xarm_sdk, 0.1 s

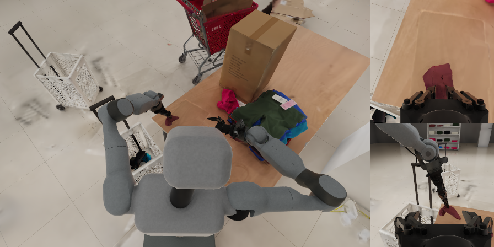R 461 -131 315, 45 79 -41, 87 -49 0, 89. L 643 86 110, 21 -35 -91, -51 -84 20, 22. Camera -152 -5 1287, 53 -1 -85, 1 -100 2
right.set_servo_cartesian([461.1, -131.4, 314.9, 179.5, -66.1, 60.9])
right.set_gripper_position(845)
left.set_servo_cartesian([643.2, 86.0, 110.4, 167.6, -20.6, -27.0])
left.set_gripper_position(211)

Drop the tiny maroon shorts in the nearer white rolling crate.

right.set_servo_cartesian([461.1, -131.4, 314.9, 179.5, -66.2, 60.9])
right.set_gripper_position(850)
left.set_servo_cartesian([642.8, 85.9, 110.1, 167.6, -20.6, -27.0])
left.set_gripper_position(0)
